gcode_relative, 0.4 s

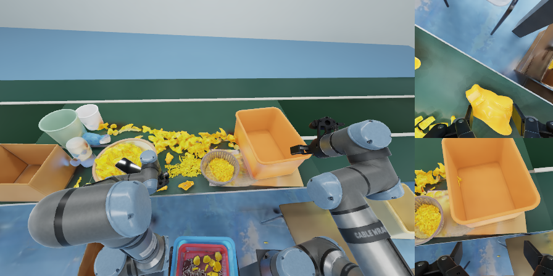R 372 -401 428, 46 -1 -89, -1 -100 1, 88. L 387 279 23, 0 1 -100, -60 80 1, 59. Camera -64 11 995, 66 -1 -75, 3 -100 3

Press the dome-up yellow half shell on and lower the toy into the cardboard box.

T2 G91 G1 X6.2 Y-49.6 Z30.8 A0.0 B0.0 C13.8 S18.3
